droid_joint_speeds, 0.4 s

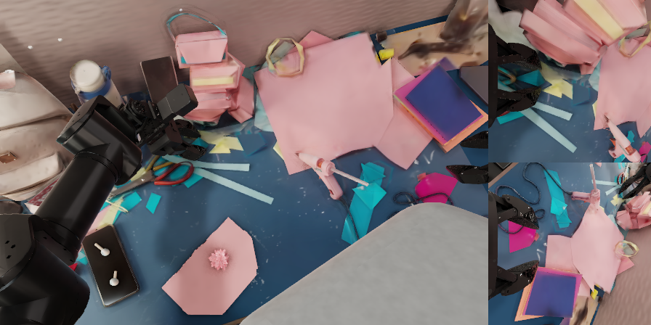R joints 55 -56 -39 -114 -33 29 39, 310 -468 106, 48 32 -82, 56 -83 0, 65. L joints -60 19 -77 -46 19 15 -51, 550 41 12, 5 -54 -84, -100 -9 -1, 36. Camera 151 58 873, 34 -11 -93, -31 -95 0

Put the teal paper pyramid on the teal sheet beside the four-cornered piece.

[0.00, 0.00, 0.00, 0.00, 0.00, 0.00, 0.00, 0.29, -0.01, 0.05, 0.00, -0.19, 0.02, 0.13, 0.03, 0.63]
